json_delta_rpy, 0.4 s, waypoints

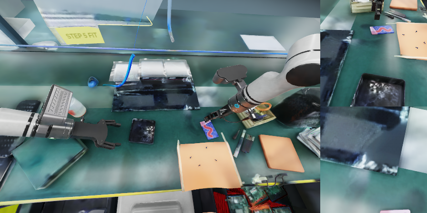R 327 -240 79, 12 1 -99, 22 -97 2, 66. L 262 156 97, 6 -73 -68, -99 -12 3, 66. Camera 135 34 529, 49 -8 -87, -5 -100 7

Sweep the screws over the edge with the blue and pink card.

{"right": {"position": {"x": -27.7, "y": -0.6, "z": -26.2}, "rotation": {"roll": -3.3, "pitch": 18.2, "yaw": 0.2}}, "left": {"position": {"x": -14.9, "y": -47.3, "z": -33.4}, "rotation": {"roll": -2.2, "pitch": -1.5, "yaw": -14.0}}}
